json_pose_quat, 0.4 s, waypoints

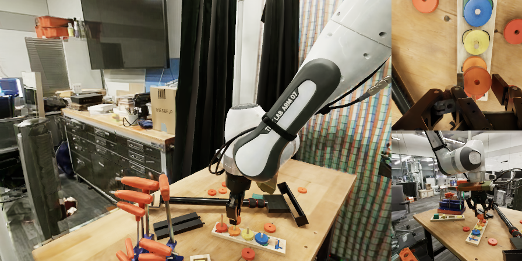R 454 -37 72, 6 -7 -100, -35 93 -9, 36. Camera 132 450 497, 68 -68 -26, -71 -71 -1
{"arm": {"position": [0.454, -0.037, 0.072], "rotation": [0.023, -0.180, 0.982, -0.042], "gripper": 0.036}}

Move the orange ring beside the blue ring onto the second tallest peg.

{"arm": {"position": [0.456, -0.038, 0.065], "rotation": [0.018, -0.182, 0.982, -0.041], "gripper": 0.000}}
